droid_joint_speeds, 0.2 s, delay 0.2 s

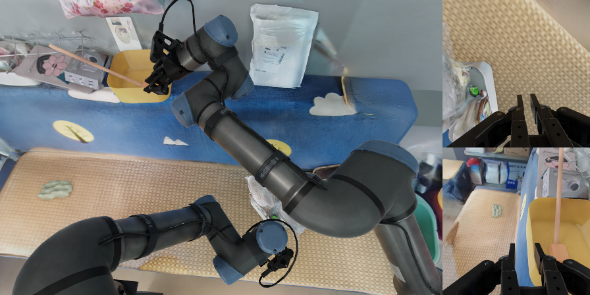R joints -42 -136 -43 -48 123 -38, 607 299 524, -2 78 -62, 99 10 9, 28. L joints -142 -113 -119 -33 99 87, 257 -72 157, 17 3 -99, -65 76 -8, 13. Camera 74 0 1121, 48 8 -87, 9 -99 -4

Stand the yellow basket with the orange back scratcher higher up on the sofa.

[0.01, 0.19, -0.20, 0.02, 0.00, 0.01, 0.68, 0.00, 0.00, 0.00, 0.00, 0.00, 0.00, 0.86]
